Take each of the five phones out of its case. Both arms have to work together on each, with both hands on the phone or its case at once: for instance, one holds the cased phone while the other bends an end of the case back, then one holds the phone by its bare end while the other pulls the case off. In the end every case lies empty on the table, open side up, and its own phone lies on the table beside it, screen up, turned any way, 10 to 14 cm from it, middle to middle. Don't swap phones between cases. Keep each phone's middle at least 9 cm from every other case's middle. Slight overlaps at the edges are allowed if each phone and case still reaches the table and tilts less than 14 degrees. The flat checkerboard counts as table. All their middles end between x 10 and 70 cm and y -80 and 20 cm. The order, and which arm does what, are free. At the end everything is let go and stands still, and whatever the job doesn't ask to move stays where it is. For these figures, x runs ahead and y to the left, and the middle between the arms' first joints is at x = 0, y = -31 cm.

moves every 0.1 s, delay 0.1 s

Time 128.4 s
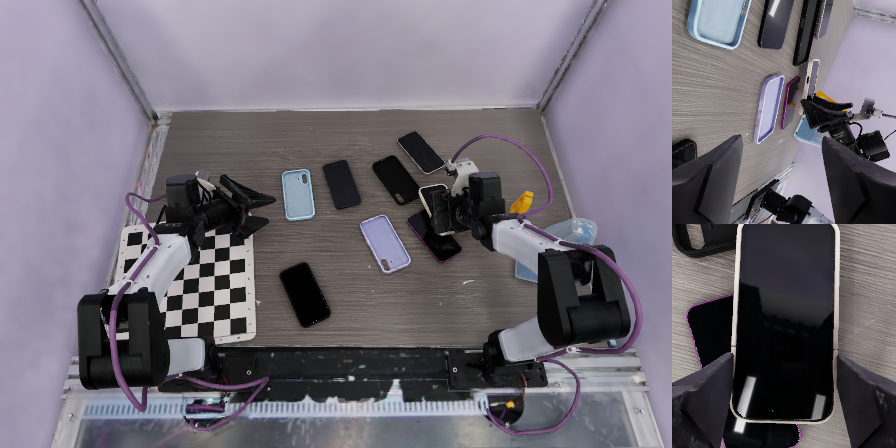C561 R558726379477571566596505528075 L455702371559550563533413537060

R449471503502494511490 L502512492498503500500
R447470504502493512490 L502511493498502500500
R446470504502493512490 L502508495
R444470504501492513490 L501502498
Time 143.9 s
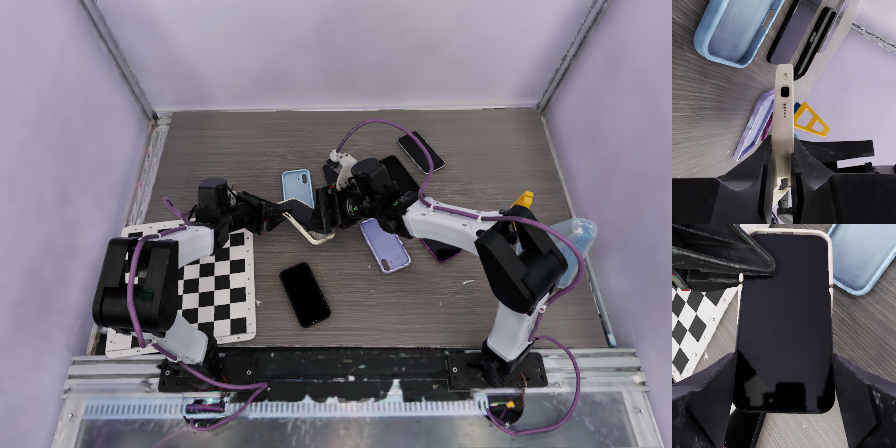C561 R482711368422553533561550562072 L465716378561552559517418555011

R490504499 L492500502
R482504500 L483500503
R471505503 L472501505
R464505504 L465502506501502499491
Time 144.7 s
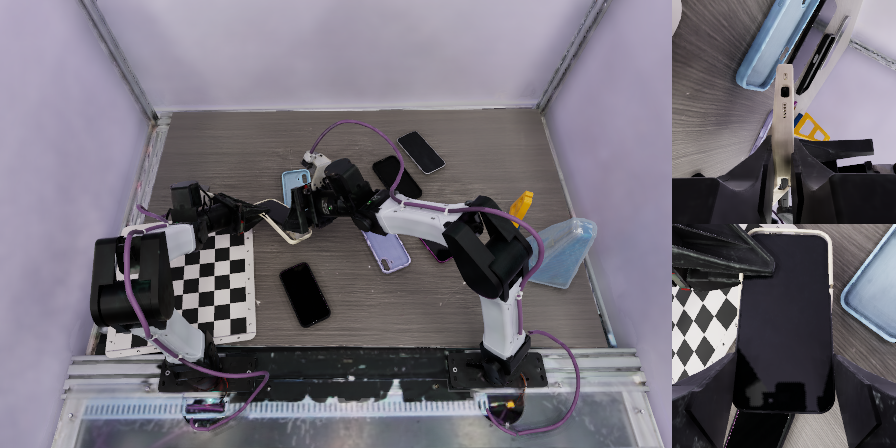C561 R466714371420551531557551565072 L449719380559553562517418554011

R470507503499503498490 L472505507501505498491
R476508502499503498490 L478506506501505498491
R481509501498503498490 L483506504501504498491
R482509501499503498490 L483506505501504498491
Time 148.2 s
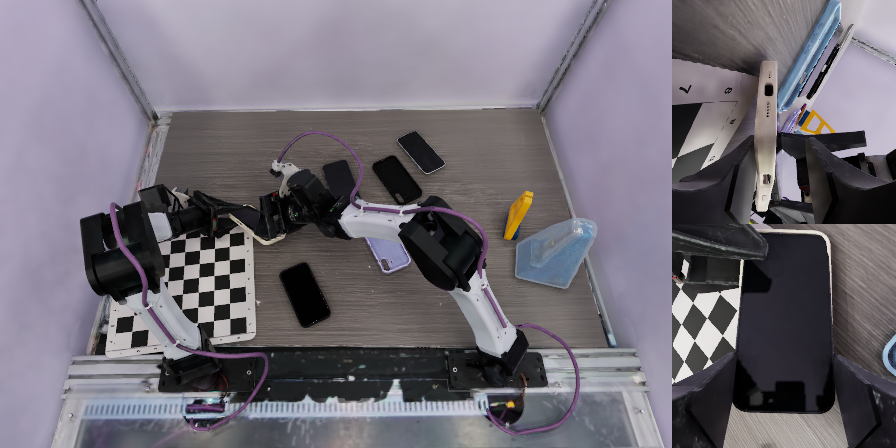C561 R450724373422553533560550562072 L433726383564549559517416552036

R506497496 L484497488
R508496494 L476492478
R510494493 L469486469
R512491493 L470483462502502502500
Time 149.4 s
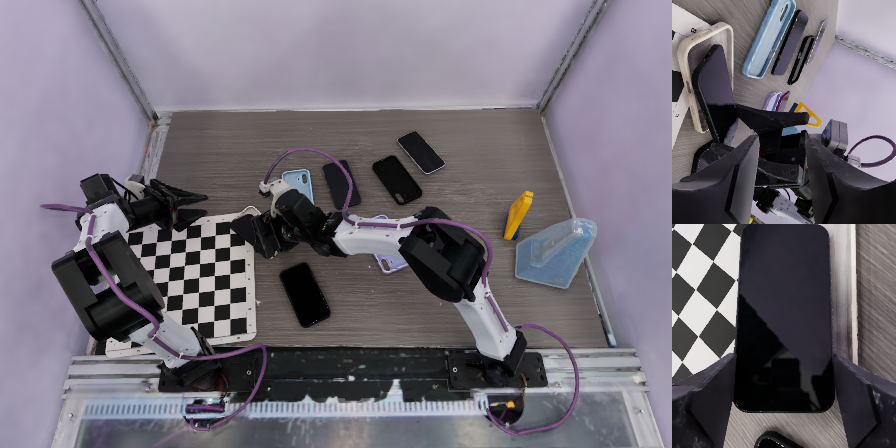C561 R449725363429558539564532569072 L419701375559549563519415549038

R459476505524504500490 L513499491495502497519
R461487505524505499490 L510502493496502498500
R464489506523506499490 L509502493497502498500
R463483508523506500490 L507502493498501499500
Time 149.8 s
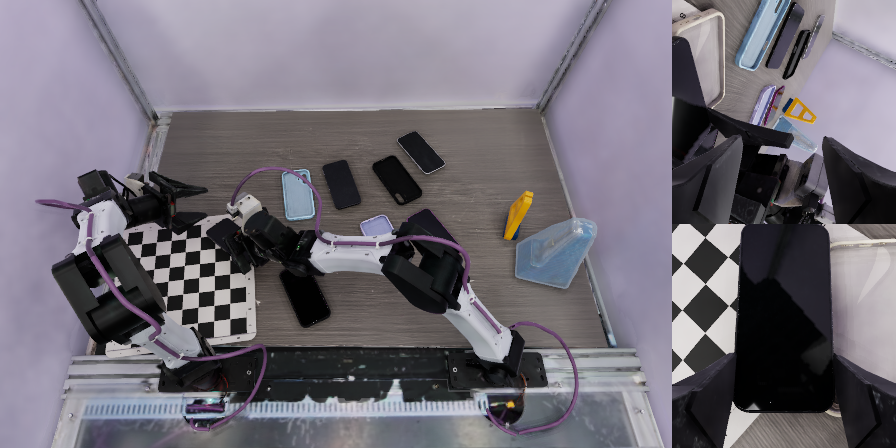C561 R437726357432555548565515575072 L420699374560550562517416551060

R471474510519505504490 L507502494
R475472511515504506490 L507502494
R479472513512504507490 L506503494
R477474516511505508490 L505504494
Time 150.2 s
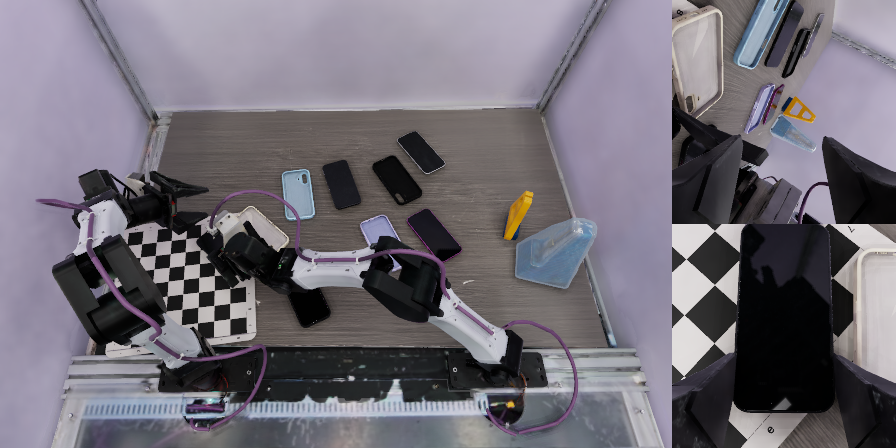C561 R430730355435552555566502575072 L420698374561550562517416551060

R477477512510504508490 L503505494
R479478508508503508490 L503506495
R480476506508502508490 L501504497
R480473508508502509490 L500502499
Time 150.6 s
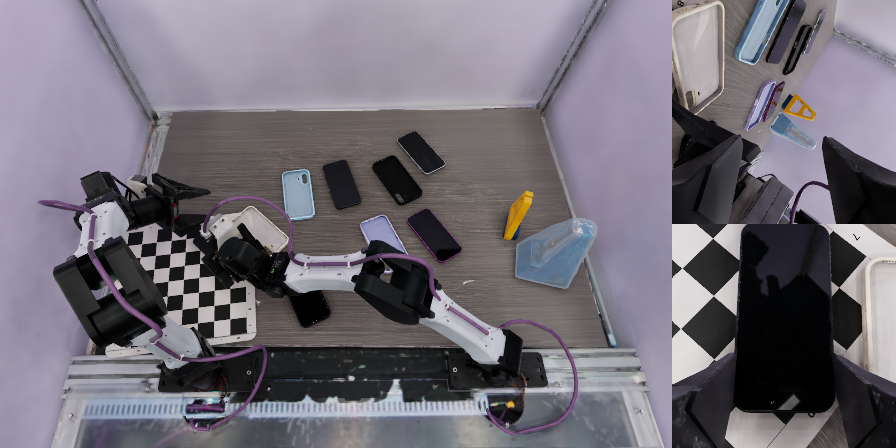C561 R427733354436551557566499575072 L421699373561550561516416552060

R481472509508502509490
R481474509507502508490
R483475509507502508490
R485475509506502508490
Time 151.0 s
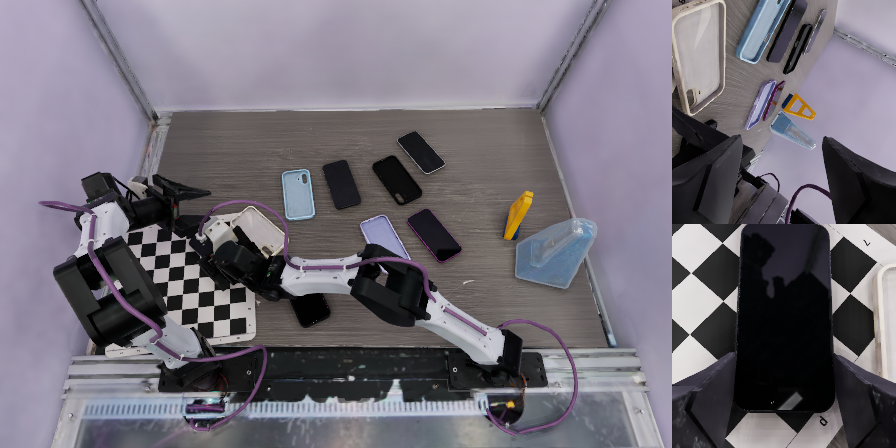C561 R425733354436549558567498575072 L421699373562550561516416553060

R489475509506502507490
R489475509505502507490
R489475509505502507490
R489475509505502507490
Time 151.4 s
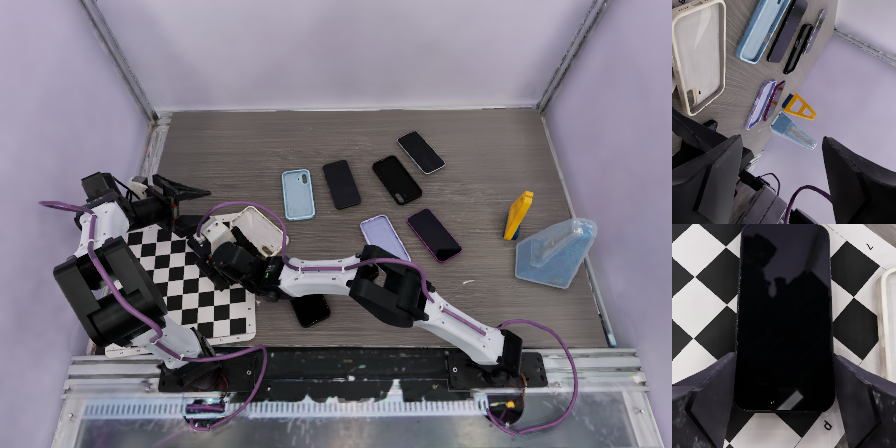C561 R424733354436549559567498574072 L421699372562550561516416552060

R491476508505502507490
R493479507504501506490
R495484505503501505490
R497489503502500503490
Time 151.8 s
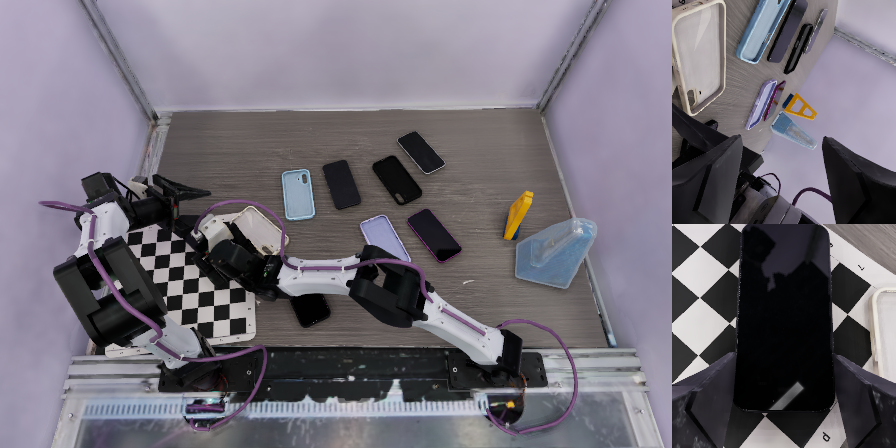C561 R422729356435544562568498573072 L421700372562550561517416552060

R498491501
R499494500
R499495500
R500496500
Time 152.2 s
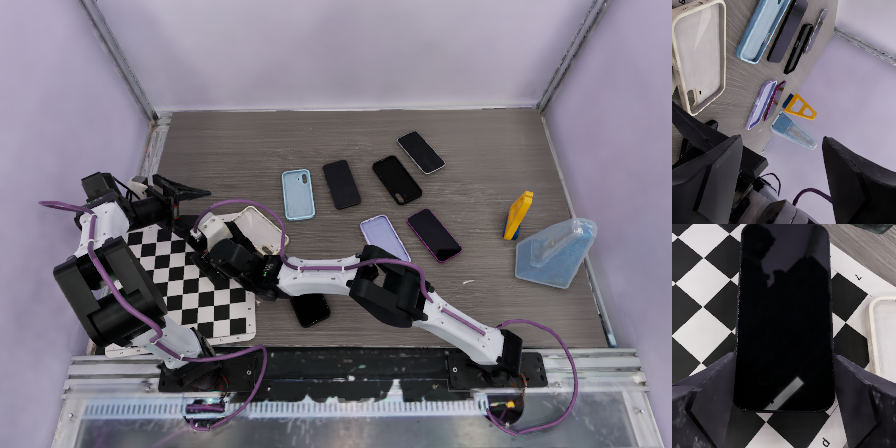C561 R422728356434542562568498573072 L421700372562550561517416552060

R500496500
R500497500
R500497500
R500497500
R500497500
R500497500
R500497500
R500497500
R500498500
R500498500
R500498500
R500506500
R500514500
R500516500499500500518
R500519500499500500518
R501520499499500500517
R503524498
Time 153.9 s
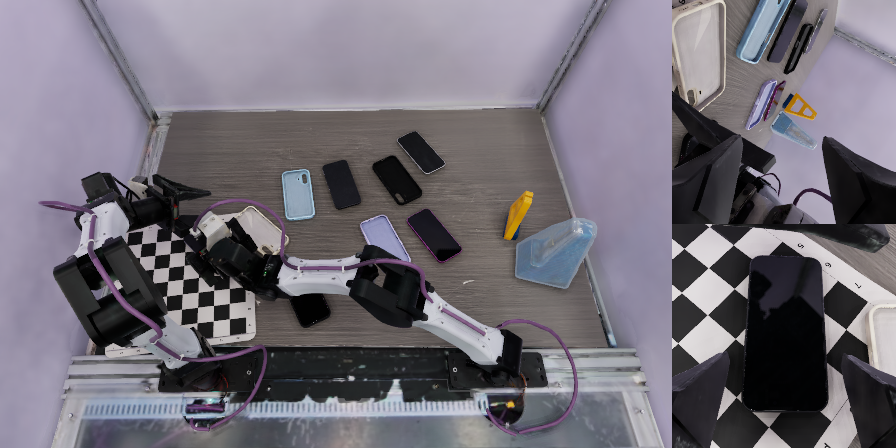C561 R420726357433539563568500573088 L421700372562550561517416552060

R505516498498500496500
R507508497498500494500
R519500498491499495500
R530492498485498496500
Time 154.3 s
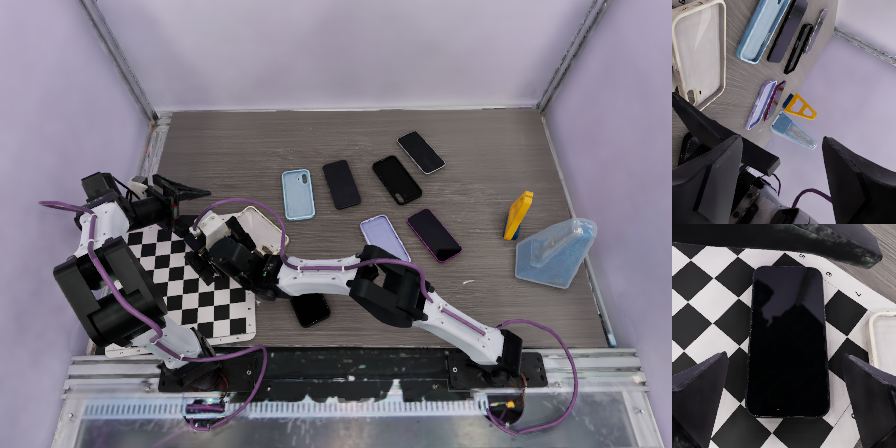C561 R420725357432538563568501573089 L421700372562550561517416552060

R534491499483498497500
R543498501479498498500 L502491498499501504530
R550513502476498497500 L505482496499501507530
R549534496475497493500 L506478495499502509523
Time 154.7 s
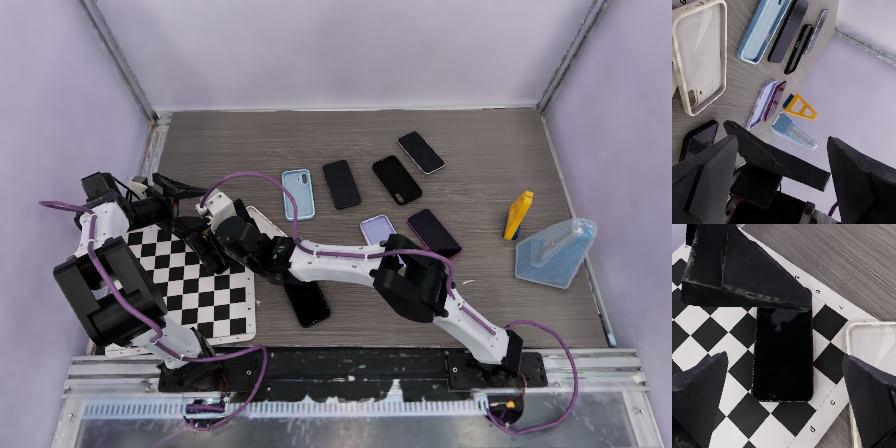C561 R426709358428538558566511574089 L421699372561551560517417553078

R550539492473496492500 L516474487500503513500
R548534489473496494500 L524476479499503516500
R547532487473495494500 L528482475497502516500
R549527487473495495471 L531488471497502517500
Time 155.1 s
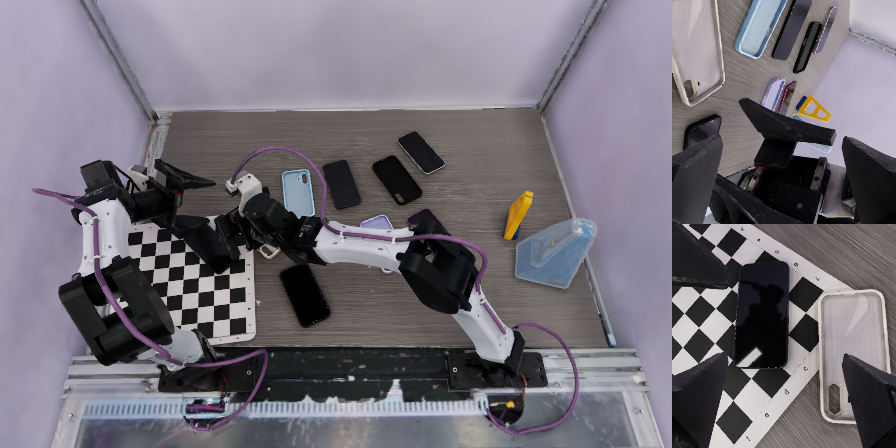C561 R440709361427548548564526572089 L427690369555558560533419549089

R549524488472495496471 L530498469495500517500
R549528487473496495477 L528506470493499515500
R550530487472496495500 L529514468491498516500
R551531484471495495500 L528518468491497517500
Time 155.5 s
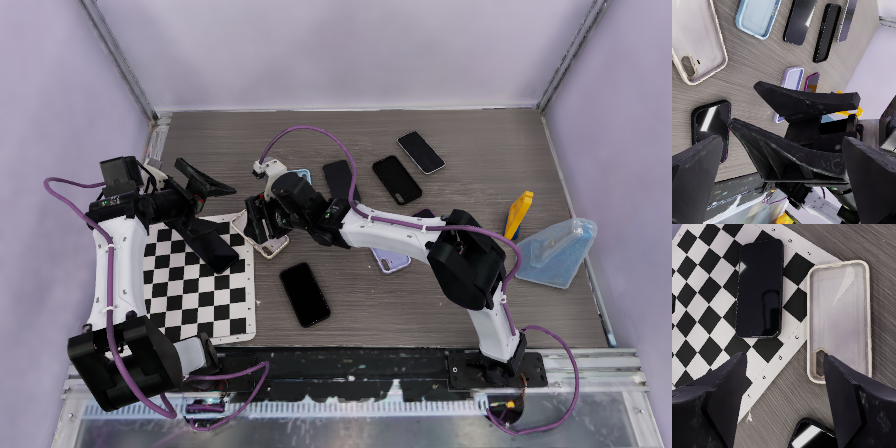C561 R451704363424551539561540568060 L438685360547566559549425545089

R548532482471495495500 L525520471492496516500
R549531481470494495500 L523521471493495517500
R550528481469494496500 L521522473493494518500
R549529481470494496500 L519524475493493518500
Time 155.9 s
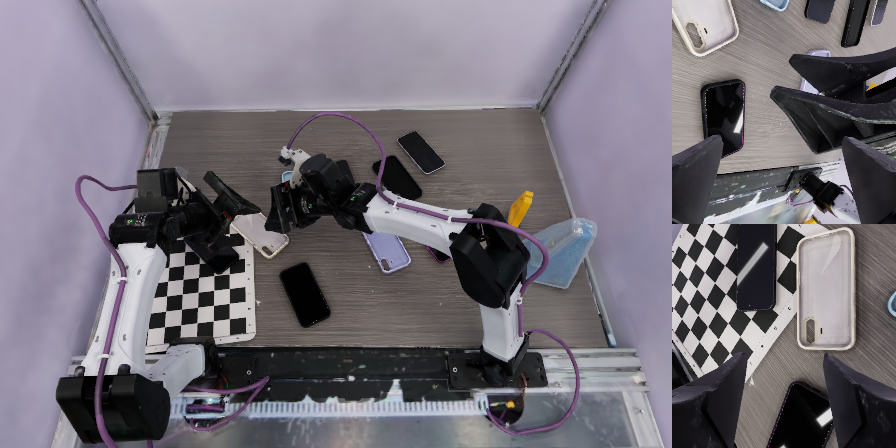C561 R461703364421555529558551563060 L448687352540573556560433543089

R551528480469495496500 L519526476494493519500
R551527478468494496500 L516529477495491521500
R548527477469494496500 L514528479496491520500
R549526476468493497500 L513529480497490521500
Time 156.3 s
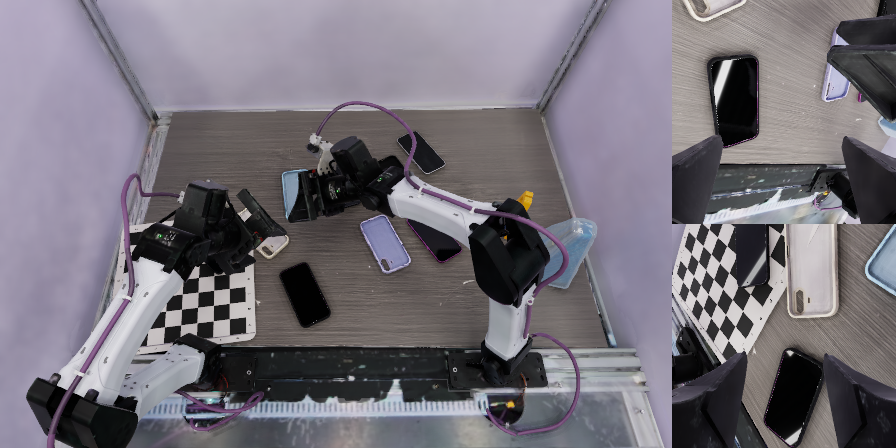C561 R474701366419556518556562555060 L460691343530579553573445541089

R550526474467493498500 L511531482498489522500
R548525474468493498500 L509532484498490522500
R550524474467493498500 L509534485499490523500
R549522473467492499500 L508535487501490523500
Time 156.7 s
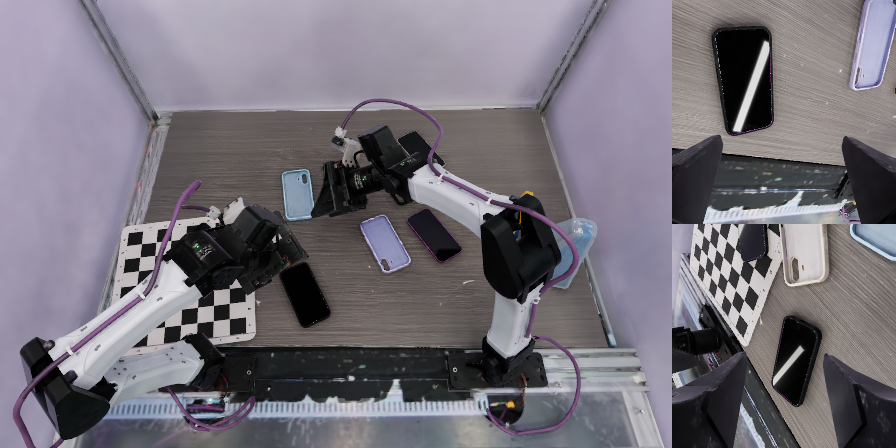C561 R486701367418557507554572543060 L468697334518584550582459540089

R546519473468492500500 L508531488502491522500
R545518475468492501500 L508530490504492520500
R542519478468492502500 L506529493505492519500
R540523478467492502500 L507527496506494518500
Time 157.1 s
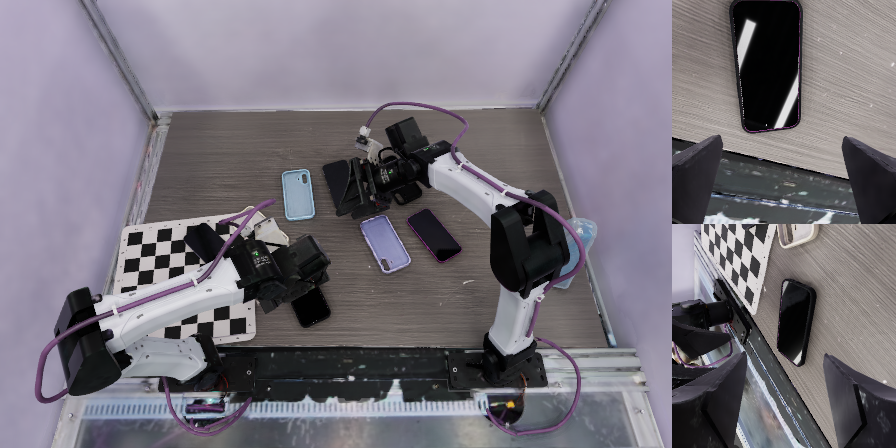C561 R501700367417555494551580532060 L475710327497588547589480542089

R529526477470493501500 L503518500506494514500
R518523474474494500500 L499514504506495512500
R508517474479495500500 L497512506506496510500
R502513477482496501500 L496513505506497511500
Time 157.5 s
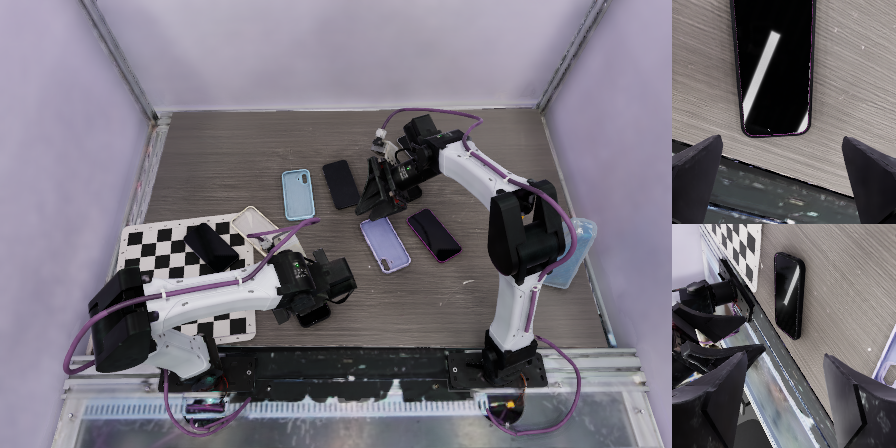C561 R508703366417555485550583524060 L478717325488587548589489543089

R501514480483497501500 L496514504505498511500
R501515481483498501500 L496511504505498509500
R501514483484498500500 L496508506505498508500
R502512486487499500500 L496507506505499507500
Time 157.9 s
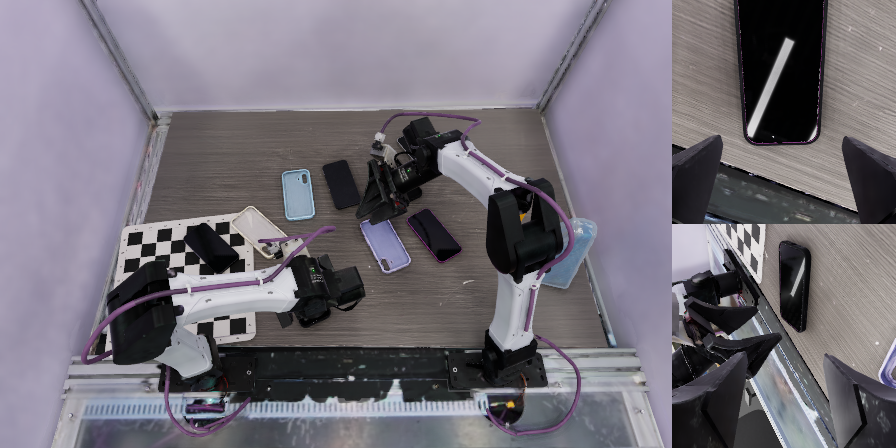C561 R508704365417553481549585521060 L478721324482586547590495544089

R502507489491499499500 L497508506505499508500
R502502493496500500500 L498508505505500507500
R501501496 L498506505506500507500
R501502498 L498502506506499505500
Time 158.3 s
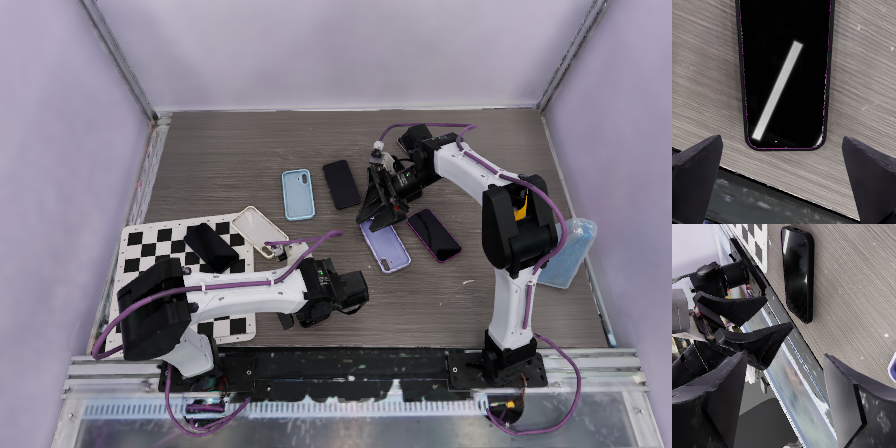C561 R508706362417550475548586513060 L478724323478585547590499543089

L497500507506499504500
L496499507505499504500
R500498501 L496498507505499504500
R500498501 L496498507505499504500
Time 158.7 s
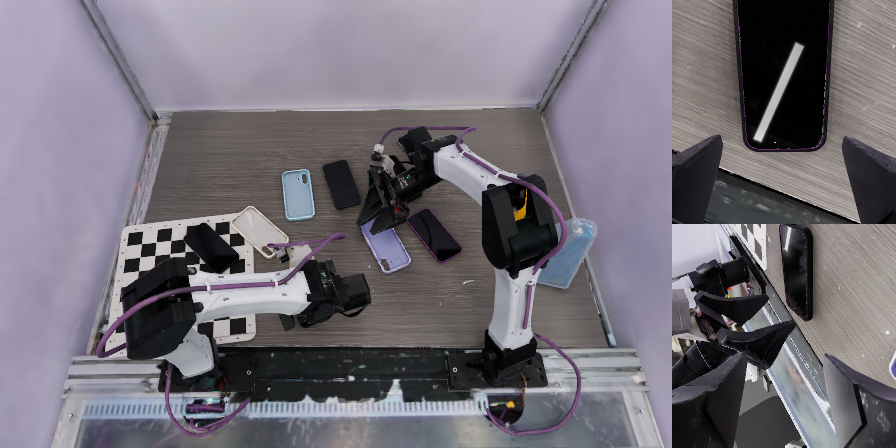C561 R508706361417550475549586512060 L478725323478585548590499543089

R500498501 L496499506505499504500
R500498501 L495499504503499503500
R500498501 L495499501502500503500
R500498501 L496499500
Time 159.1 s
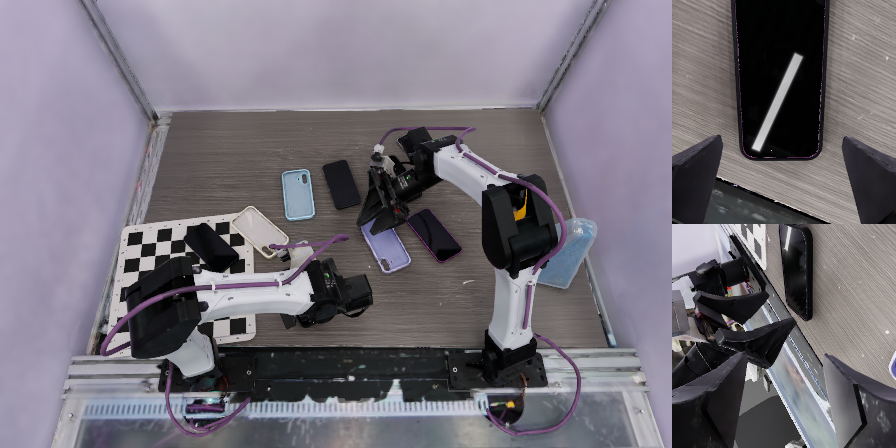C561 R508707361417550475549586512060 L478725325475582551590499544089

R500497501 L497499499
R500497501
R500497501
hold
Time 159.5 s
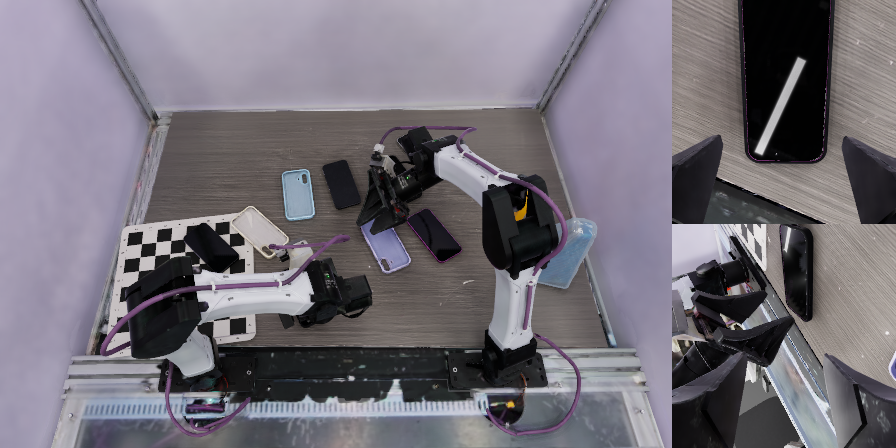C561 R508706361417550476548586513060 L477724325474582552590501544089

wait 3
L501505502
L500508504
L500512506499499499500
L499516508
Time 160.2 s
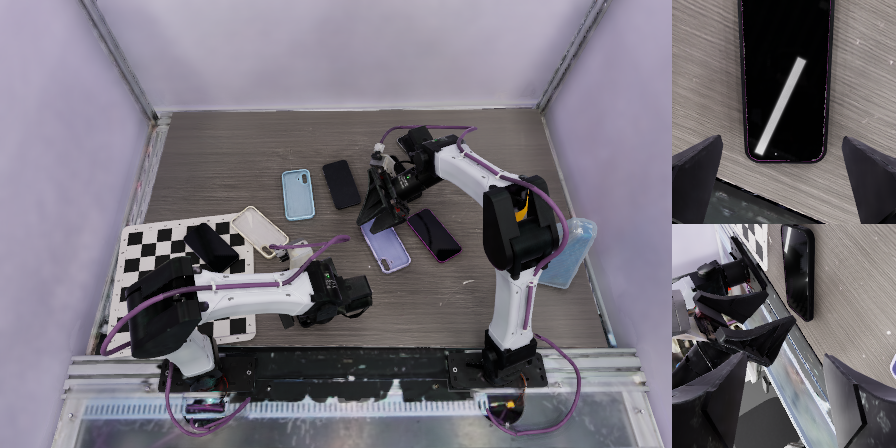C561 R508706361417550476548586513060 L478725325475582552590500544089

L498520506
L496522504
L495519501
L496518501
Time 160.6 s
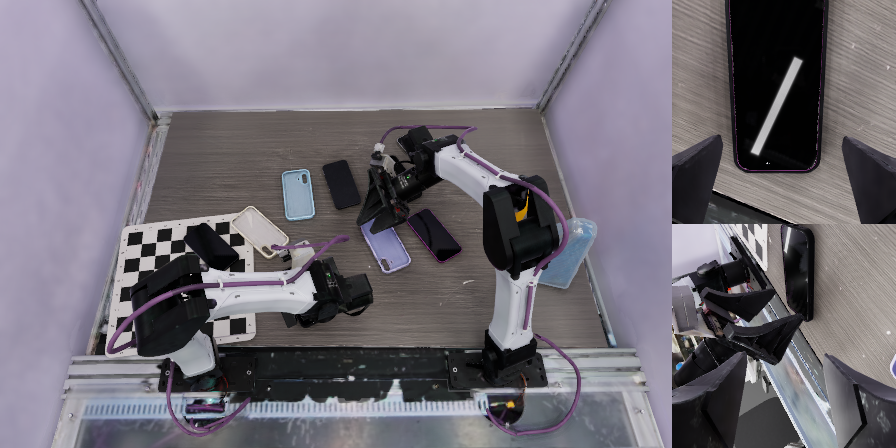C561 R508706361417550476549586513060 L478728327475582552590499544089

L495517501
L495518500
L494518500
L494517500
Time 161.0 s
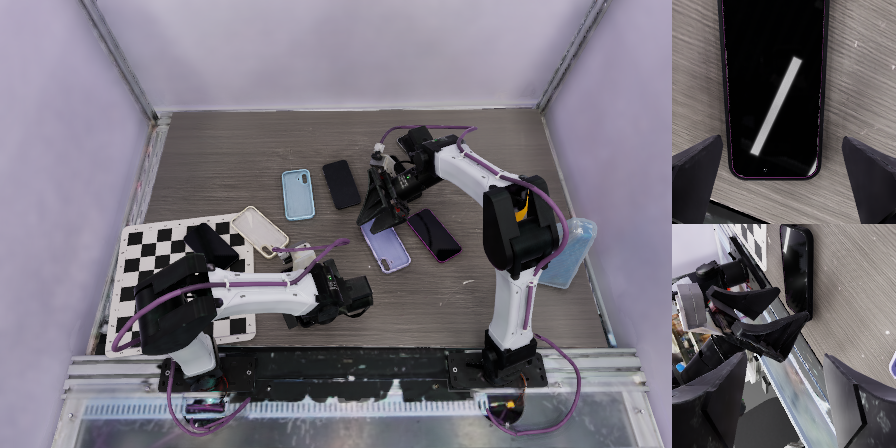C561 R508706361417551476549586513060 L479731327475582552590499544089

L494517500
L494514500
L494512500
L494509500
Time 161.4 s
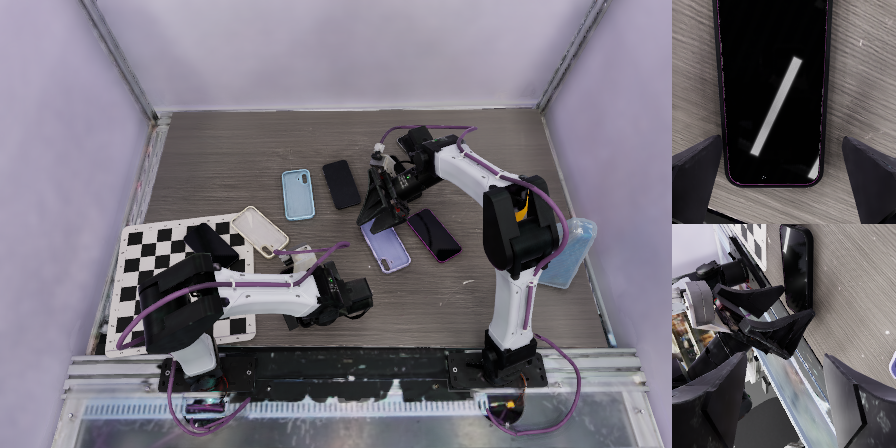C561 R508706361417551476549586513060 L479733327476582552590499544089

L493509500
L493509500
L493509500
L494507500
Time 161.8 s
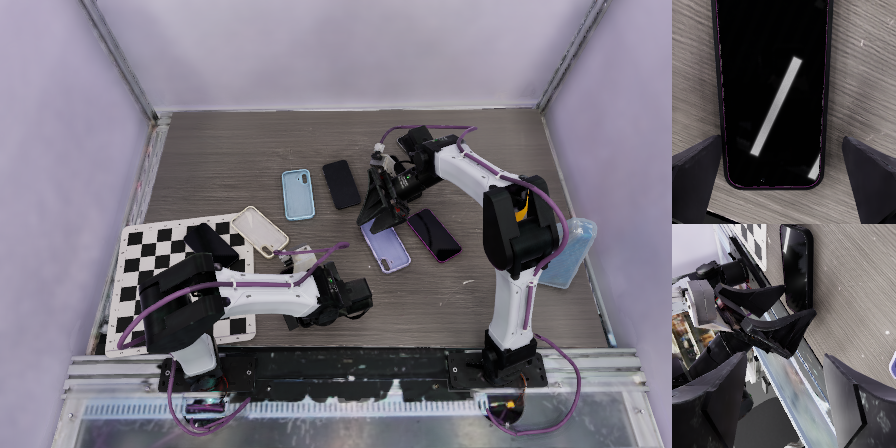C561 R508706361417551476549586513060 L478734327475582552590499544089

L497504500
L499502499
hold
L499501498
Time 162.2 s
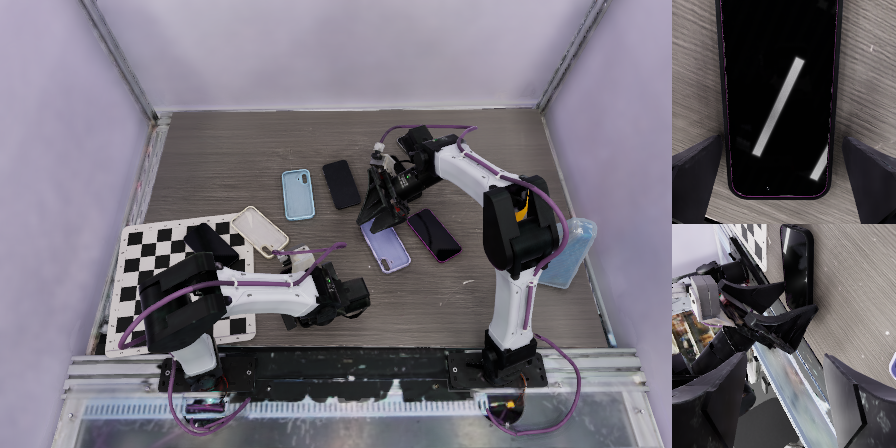C561 R508706361417551476549586513060 L477735327475582552590500544089

hold
hold
L500500499499500500469
L500500499499500500469
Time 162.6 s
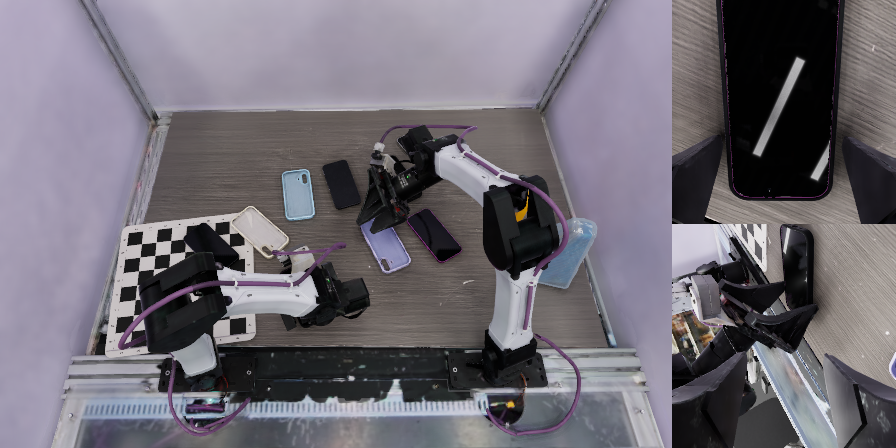C561 R508706361417551476549586513060 L477735327475582552590500544082

L499500498499500500476
L499500498499500501485
L499500499499500501484
L499500499500500501484
R501501500 L499499499
R501500500 L499498499
L499490499
R500501500 L499483499
L505470502501501496490
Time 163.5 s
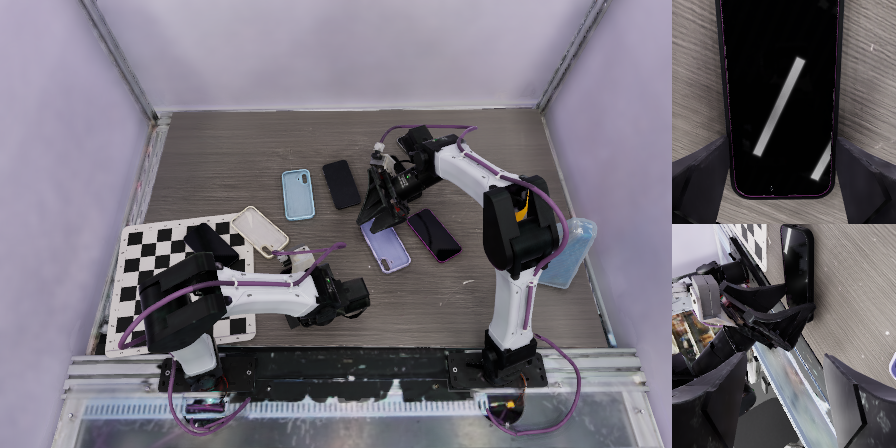C561 R508706361417551476549586514060 L477735327475582551590500544075

L513458506504503491490
L525452514508505483490
L533449520511506478490
L538454524512507477490
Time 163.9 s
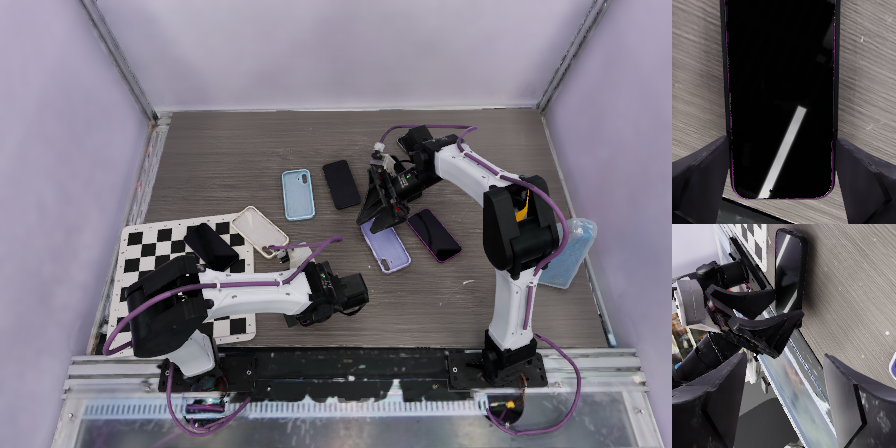C561 R508706361417551476549586514060 L478728326480584551591497542075

L542458526513507476490
L538466523511506480490
L540466523512505479490
L539467523512505479490
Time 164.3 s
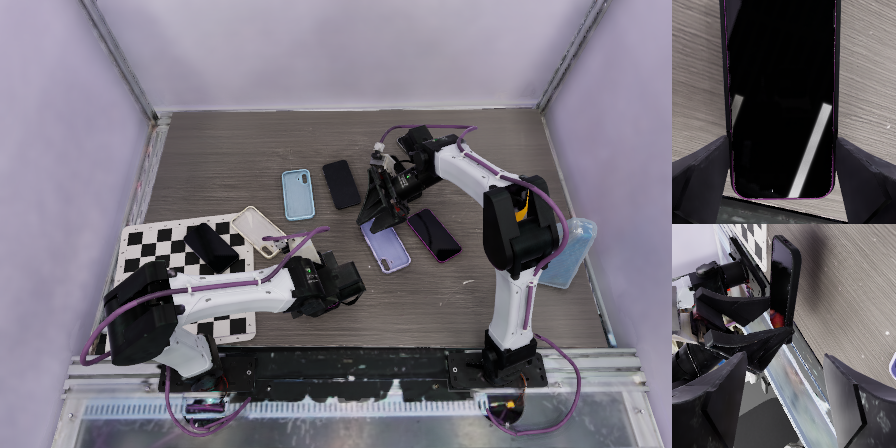C561 R508706361417551476549586514060 L484722330495583555592482535075

L539466523512504478490
L534467521511503480490
L531471520511502481490
L528474518510502483490
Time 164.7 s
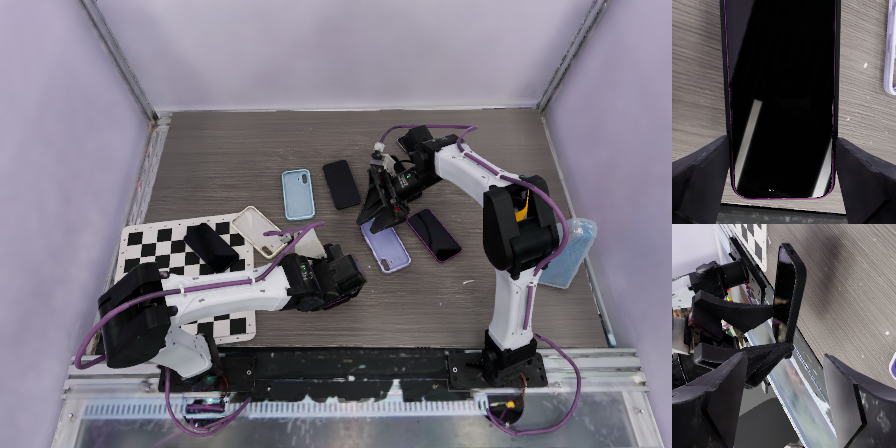C561 R508706361417551476549586514060 L490719332505582558591472531075

L527476518510501483490
L525477517510501484490
L524476517510501484490
L524476517510501484490
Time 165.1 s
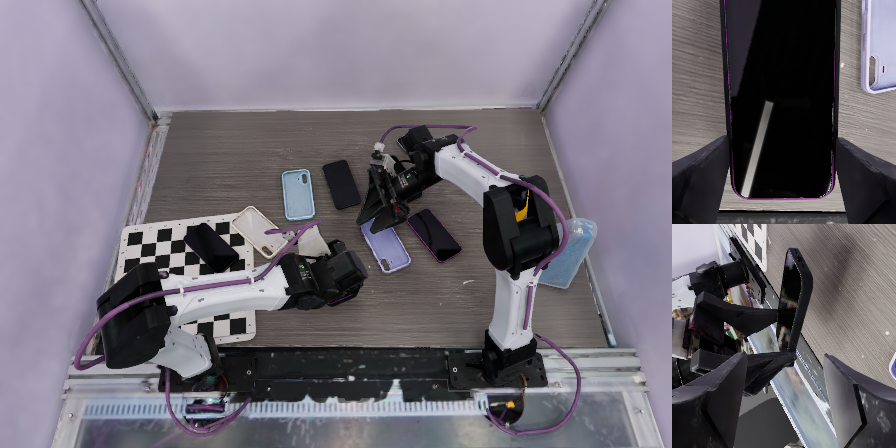C561 R508706361417551476549586514060 L493719334511580559590466528075

L525475517509501484490
L522474516509500485490
L520474514509500486490
L517475512508499487490
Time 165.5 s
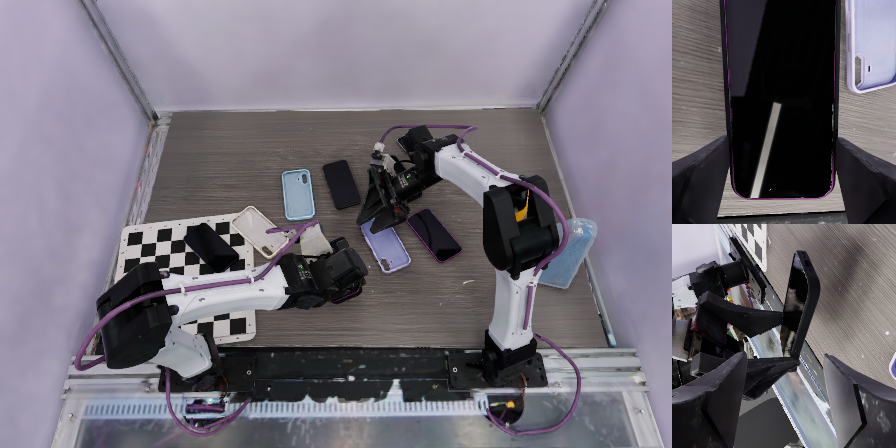C561 R508706361417551476549586514060 L496718336516578560589462526075

L515476512508499488490
L515476512508499489490
L515475512508499489490
L514477512508498490490
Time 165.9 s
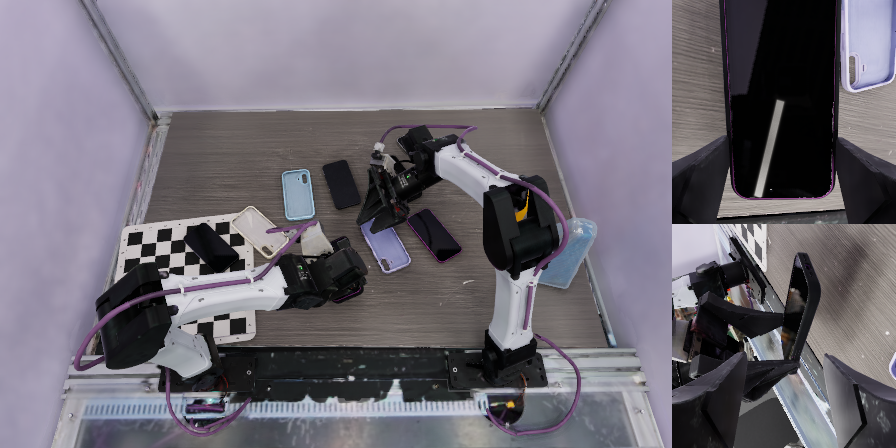C561 R508706361417551476549586514060 L497718336518578561588460525075

L511482510506498492490
L508488509505498495490
L505493506503498497490
L503496504502499498490
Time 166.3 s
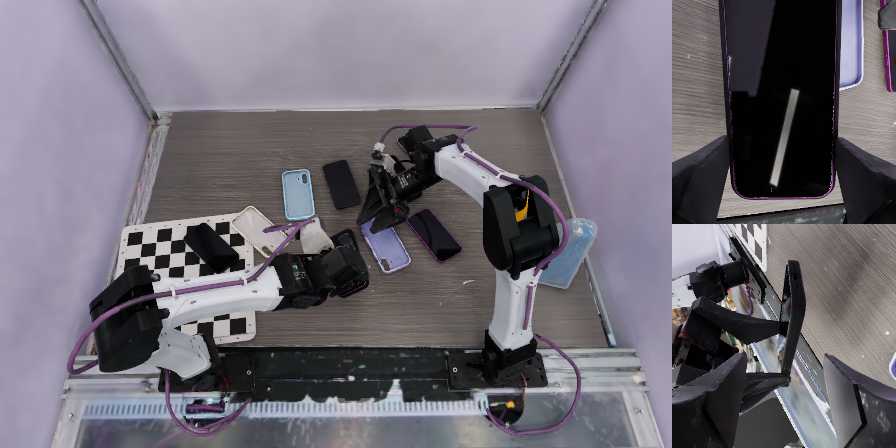C561 R508706361417551476549586513060 L499714338523573564585453524075

L501497503
L501498501
hold
hold
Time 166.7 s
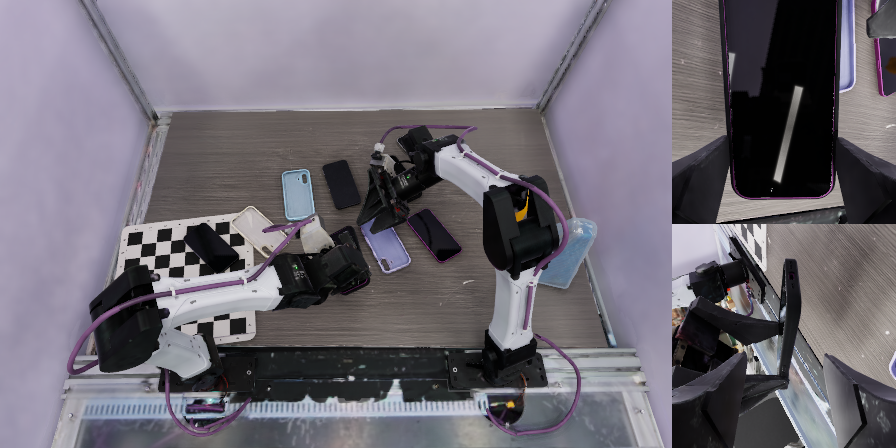C561 R508706361417551476549586513060 L500713339523572565584451524075

hold
R489508499496500498490
R479517498493501497490
R468523495494501497492
R462526493497501498500
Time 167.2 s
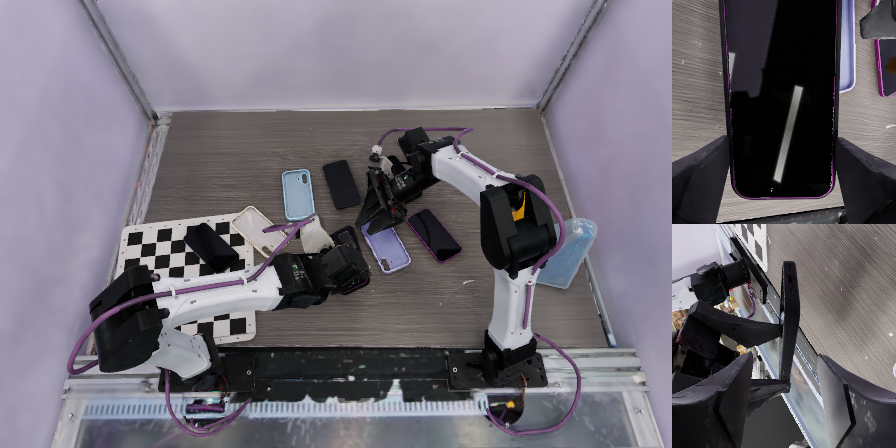C561 R505709360418551473550586509051 L500713339523572565584451524075

R467521495
R472515500
R482509507503502501460
R490506508502502501460
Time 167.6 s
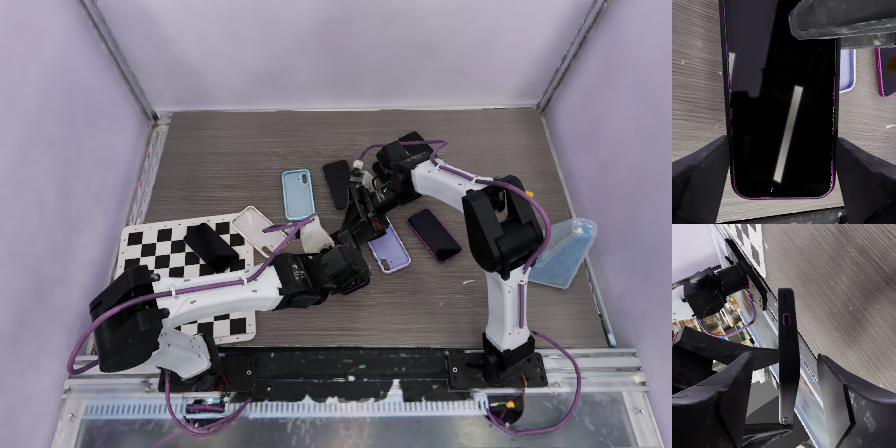C561 R497714356419551471551586507046 L500713339523572565584451524075

R494504507502501500460
R496503505502501500487
R496501504502501500490
R496501504502501500490
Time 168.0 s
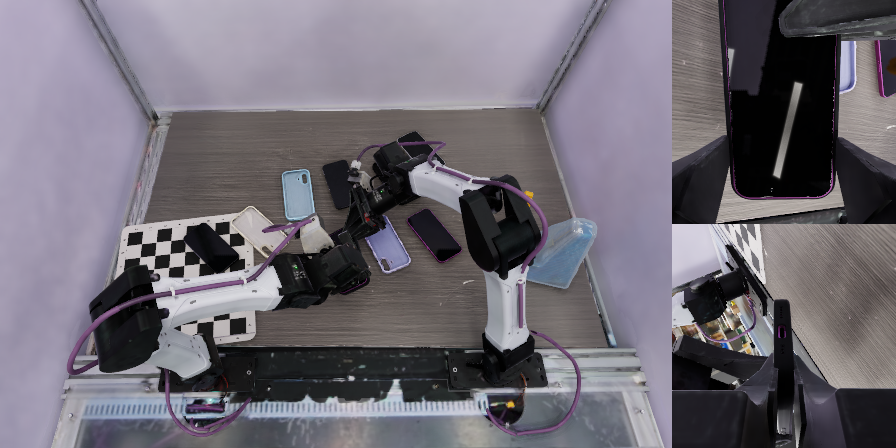C561 R496715357419551472551586507011 L500713339523572566584451524075

R497501504502501500490
R497503504497503499490 L504506500505497502490
R498504504492506497490 L508511500511493503490
R500505504488509496490 L510516502516490505490
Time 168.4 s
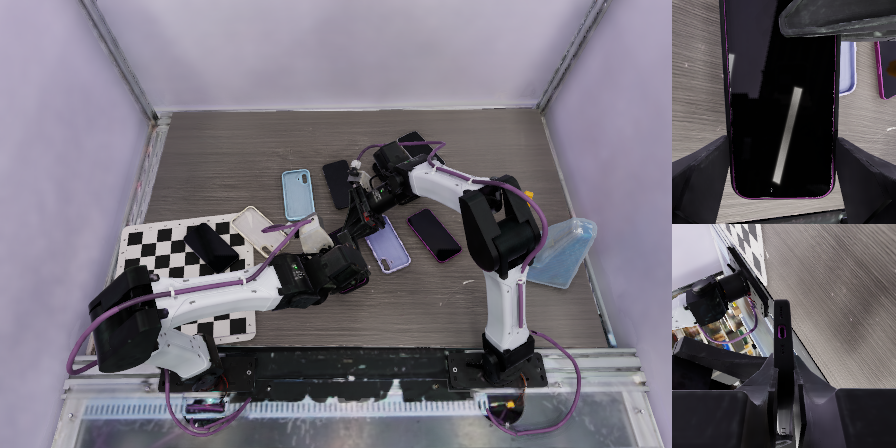C561 R495715358418550473551586505011 L499712339520570568584452524075

R502506503484511494490 L513520502518488505490
R502504502481512493490 L515522502519489504490
R500499500478513493490 L515521502519489504490
R499495498476514493490 L515521502518489504490
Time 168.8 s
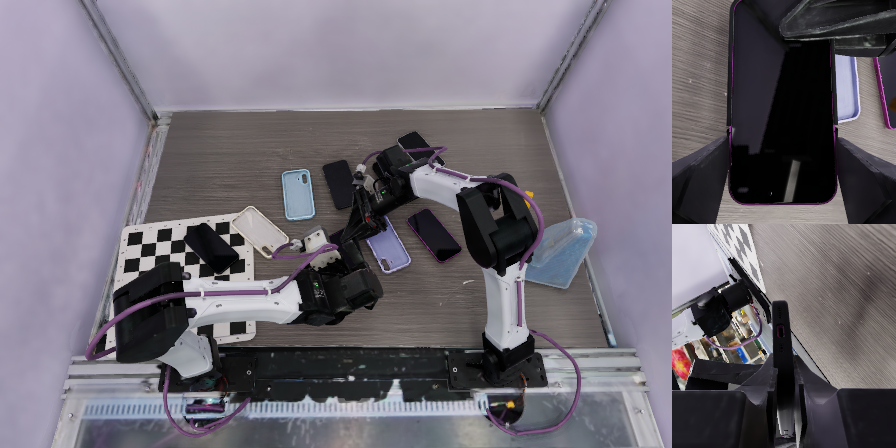C561 R497720360418552475555583494011 L500716340506555583584453525075

R498492495474514493490 L516522500517490504490
R496489492476511495490 L514519499511494502490
R495489491482507497490 L509513497507497502490
R494487490488503500490 L505504494496504499490
